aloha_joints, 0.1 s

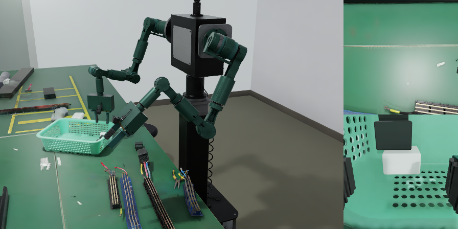R joints -72 82 90 -90 9 107 -40, 453 -292 135, 0 0 -100, 82 -57 0, 62. L joints 65 79 -87 -112 2 91 -16, 557 461 343, 74 0 -67, -2 -100 -2, 80. Torso joints 55. Base. Camera 795 1722 907, -34 -87 -34, -93 37 0
[1.126, 1.381, -1.514, -1.955, 0.027, 1.586, -0.283, 1.00, -1.262, 1.432, 1.579, -1.565, 0.150, 1.873, -0.703, 0.77, 0.055, 0.000, 0.000, 0.000]

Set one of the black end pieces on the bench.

[1.126, 1.381, -1.514, -1.955, 0.027, 1.586, -0.283, 1.00, -1.267, 1.432, 1.580, -1.563, 0.150, 1.865, -0.706, 0.78, 0.055, 0.000, 0.000, 0.000]
